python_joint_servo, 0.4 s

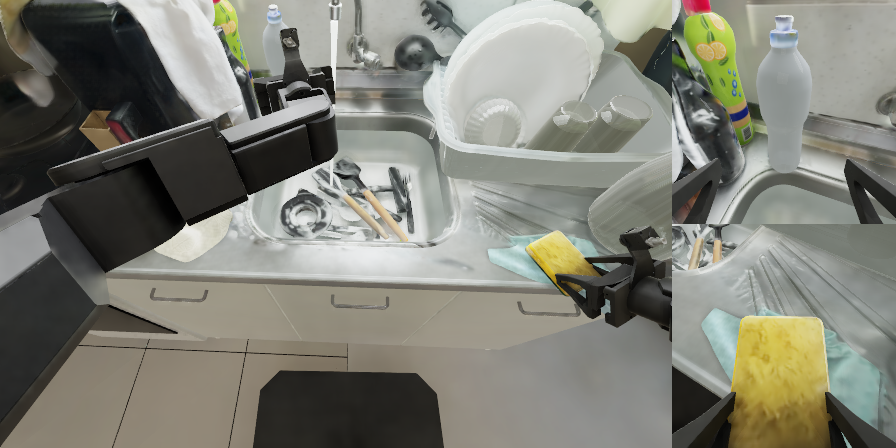R joints 14 75 34 -106 -58 -4 5, 414 -370 167, 65 32 -69, 45 -89 1, 62. L joints 55 -12 -74 70 71 72 2, 760 130 285, 92 30 -25, 31 -95 -1, 96. Torso joints 0. Base. Camera 220 25 649, 50 2 -86, 2 -100 -1
right.servo_j([0.246, 1.309, 0.589, -1.852, -1.007, -0.066, 0.081])
right.gripper.move(0.062)
left.servo_j([0.956, -0.205, -1.299, 1.217, 1.235, 1.257, 0.033])
left.gripper.move(0.096)
torso.move(0.000)
base.move(0.000, 0.000, 0.000)

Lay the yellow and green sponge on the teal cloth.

right.servo_j([0.246, 1.277, 0.590, -1.816, -0.983, -0.050, 0.082])
right.gripper.move(0.058)
left.servo_j([0.937, -0.199, -1.278, 1.190, 1.219, 1.230, 0.087])
left.gripper.move(0.097)
